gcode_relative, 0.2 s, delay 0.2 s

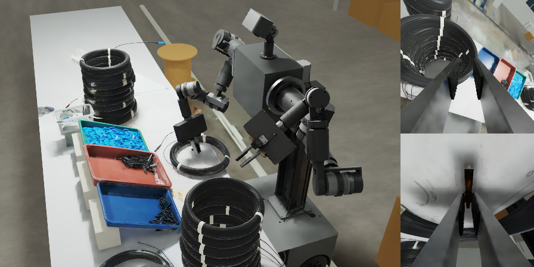R 274 -109 27, -15 34 -93, -91 -41 0, 8. L 335 491 419, 77 -3 -64, 32 -84 43, 18. Camera 830 1476 1274, -28 -78 -56, -94 34 0

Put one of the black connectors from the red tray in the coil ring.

T1 G91 G1 X0.1 Y0.9 Z-0.7 A0.1 B0.1 C0.0 S1.4
T2 G91 G1 X0.0 Y0.0 Z0.0 A0.0 B0.0 C0.0 S17.5
